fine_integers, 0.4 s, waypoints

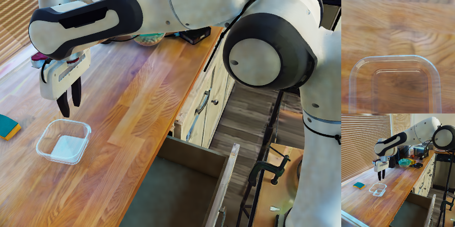R 651 -79 301, -1 26 -97, 11 -96 -26, 53. Camera 207 363 928, 22 -62 -75, -94 -34 0
65147,-7938,30082,-28771,-1615,-42,5257

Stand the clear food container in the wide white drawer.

65574,-7291,23560,-28915,-1864,153,5208
